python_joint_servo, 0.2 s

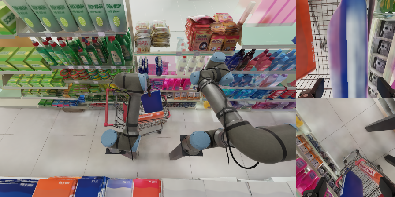R joints -80 -76 -114 -79 91 -226, 400 -370 -49, -1 0 -100, -83 56 1, 88. L joints -98 -146 -91 -33 81 255, 631 46 -490, -3 -12 -99, 99 12 -4, 87. Camera -178 13 740, 51 4 -86, 2 -100 -3
right.servo_j([-1.404, -1.321, -1.993, -1.380, 1.581, -3.950])
right.gripper.move(0.088)
left.servo_j([-1.706, -2.553, -1.593, -0.583, 1.420, 4.450])
left.gripper.move(0.087)

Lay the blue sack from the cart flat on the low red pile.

left.servo_j([-1.711, -2.588, -1.579, -0.563, 1.425, 4.451])
